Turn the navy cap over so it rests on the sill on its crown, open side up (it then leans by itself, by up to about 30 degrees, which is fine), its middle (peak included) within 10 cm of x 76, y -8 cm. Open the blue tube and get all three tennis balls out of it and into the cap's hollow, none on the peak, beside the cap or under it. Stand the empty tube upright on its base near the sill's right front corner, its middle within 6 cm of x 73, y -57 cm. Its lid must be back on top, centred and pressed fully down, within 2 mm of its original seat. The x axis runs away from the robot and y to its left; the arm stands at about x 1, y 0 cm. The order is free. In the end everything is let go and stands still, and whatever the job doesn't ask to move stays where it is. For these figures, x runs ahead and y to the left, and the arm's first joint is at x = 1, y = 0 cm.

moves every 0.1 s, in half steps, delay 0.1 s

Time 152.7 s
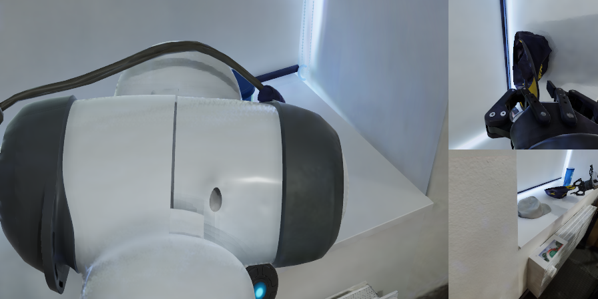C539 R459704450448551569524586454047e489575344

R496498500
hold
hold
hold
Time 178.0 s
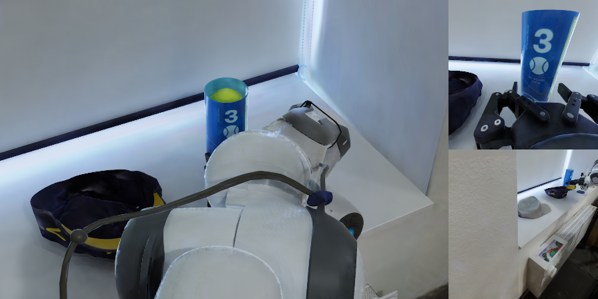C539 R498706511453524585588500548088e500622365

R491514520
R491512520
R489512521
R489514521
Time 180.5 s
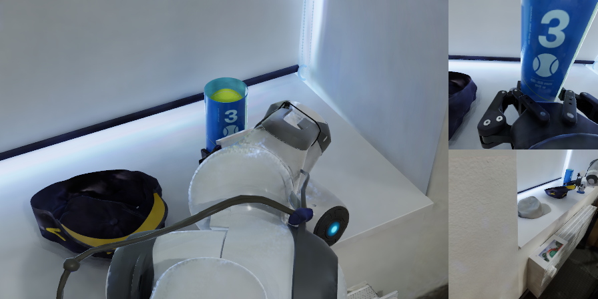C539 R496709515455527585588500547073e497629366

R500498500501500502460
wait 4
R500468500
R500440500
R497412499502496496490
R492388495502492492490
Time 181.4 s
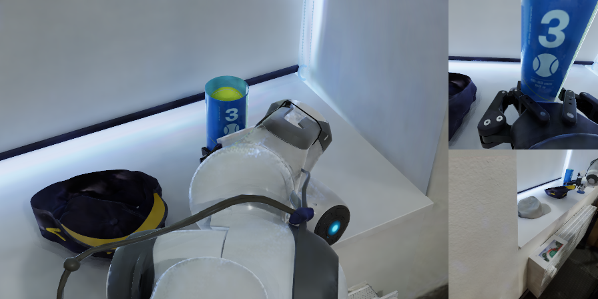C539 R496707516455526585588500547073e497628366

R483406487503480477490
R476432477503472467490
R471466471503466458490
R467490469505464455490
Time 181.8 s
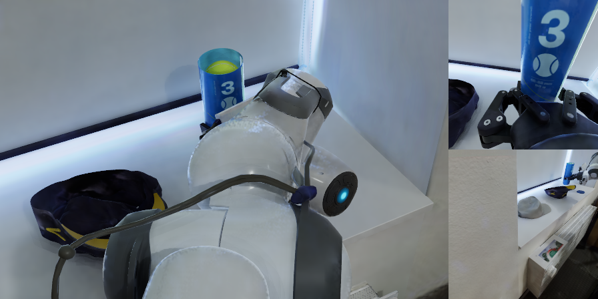C539 R495695517451527583584490553073e497622366

R465502470506462452490
R466504472506462449490
R468502475506462449490
R470498481509462450490
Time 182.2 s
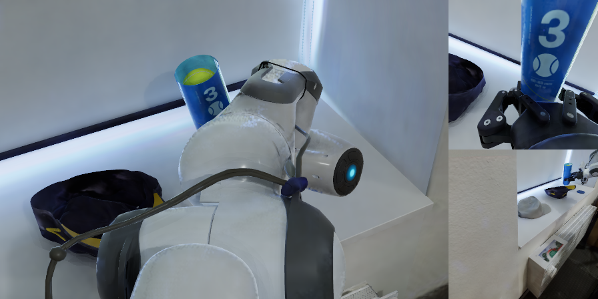C539 R491696514443535574569472566073e495621366

R470494486509462450490
R471492487512460450490
R472494489512460450490
R473498491512460450490
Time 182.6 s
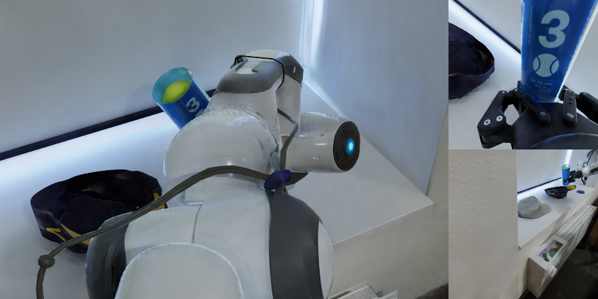C539 R486698512440546565548456576073e493620366

R474500492512460450490
R472504493512460450490
R472506493512460450490
R474506495511460449490
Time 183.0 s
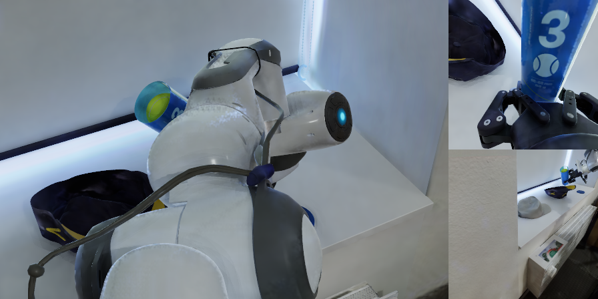C539 R483698510439556556523444580073e490621366

R476506496512462450490
R477504497512464455490
R483502499509470461490
R485500498509472464490
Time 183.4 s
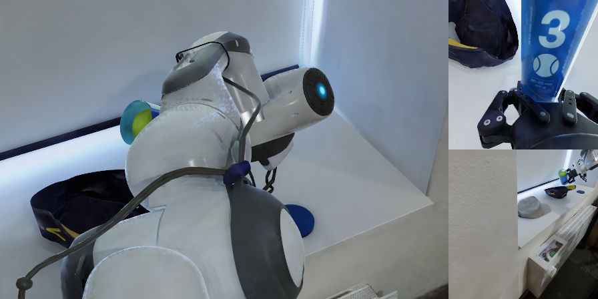C539 R479700508443566549498439579073e487622366

R487500498509472464490
R490498499507476470490
R491496501507478472490
R493494500508480474490
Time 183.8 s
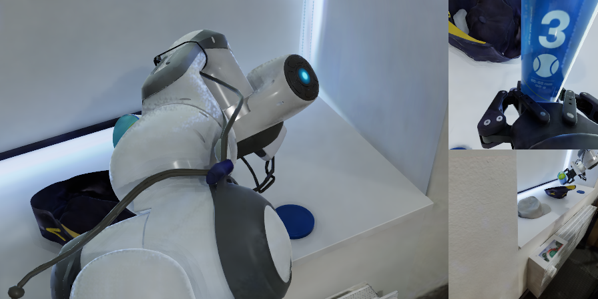C539 R477702508447572545481438576073e485622366

R496494500506484480490
R499492503505488485490
R502490503503492489490
R504490502503494489490
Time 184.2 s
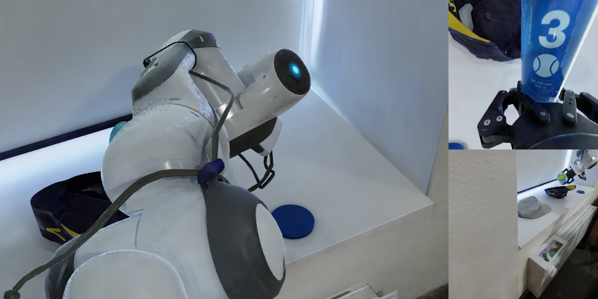C539 R476702507449574544474438574073e483622366

R502490503504494491490
R500488504502494492490
R499490503503496493490
R499492503
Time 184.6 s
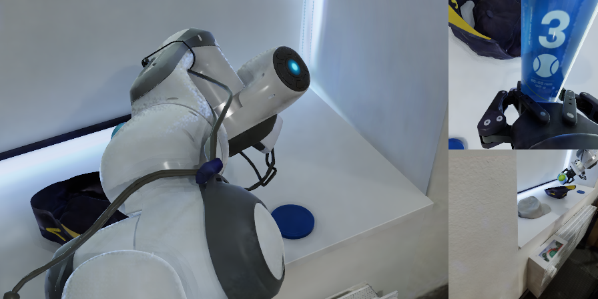C539 R476701507450575544471438573073e483622366

hold
hold
hold
hold
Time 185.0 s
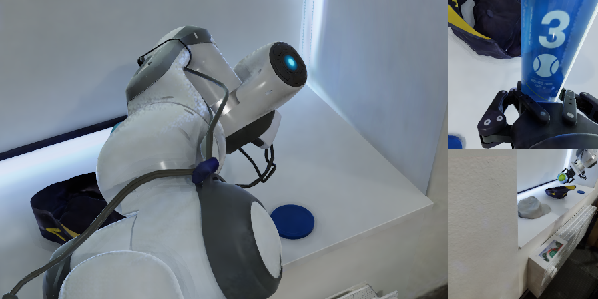C539 R476701508451575544469438572073e483622366

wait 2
R489500505506496494490
R476500510512494488490
R455500518522490479490
R439502523528488473490
R435506521528488473490
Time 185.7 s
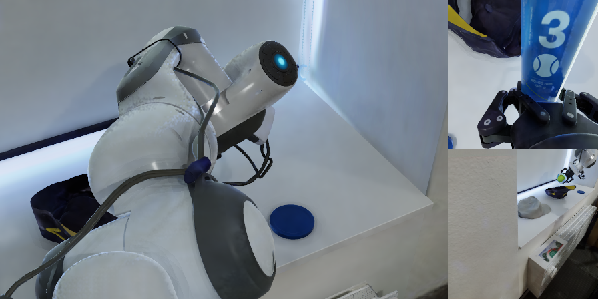C539 R473700510453575547462435566073e480622366

R442508517526488477490
R467504508524494478490
R489498502525498480490
R502494496523502484490
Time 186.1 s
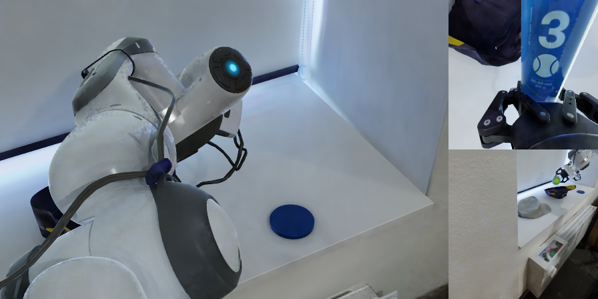C539 R464701513461575554448434554073e473623365

R503490489520502487490
R501486486515502493490
R497482483510502496490
R496482482506502499490
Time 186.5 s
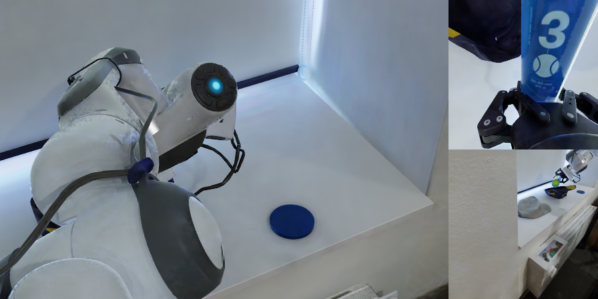C539 R465701514467572561442433547073e470622365

R494482483
R494486483
R495488484
R495490484502502503490
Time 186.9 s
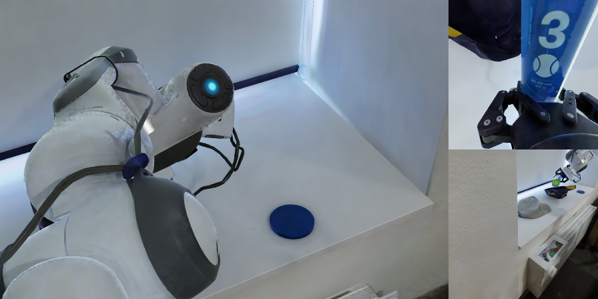C539 R465700514468572562441434546073e469620364

R496490486
R504492483
R516498483501502502490
R530504484
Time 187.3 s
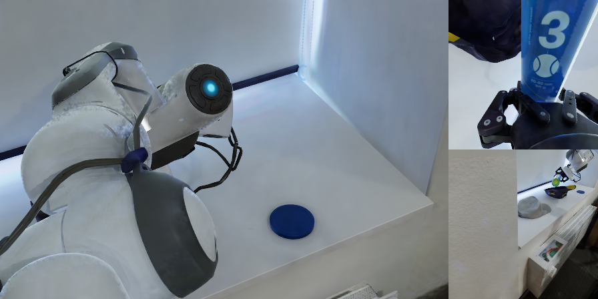C539 R464697513467570564442432545073e469617364

R540506485
R547508485
R550506486
R548504490500502500490
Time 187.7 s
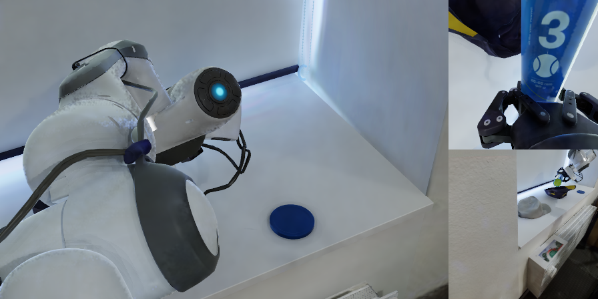C539 R468698511468570564441432545073e469614363

R541502491
R531502493
R524502497501500502490
R521504496
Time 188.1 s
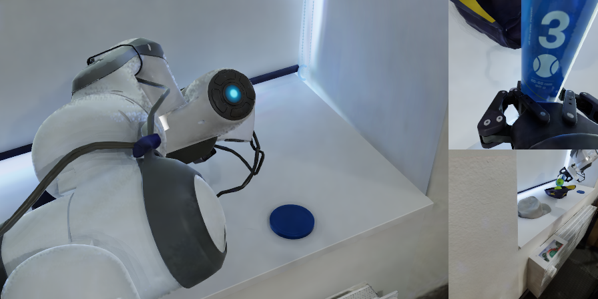C539 R473697510469570565441433545073e470612363

R524504497503500501490
R521506496
R518504498
R515504498502500499490
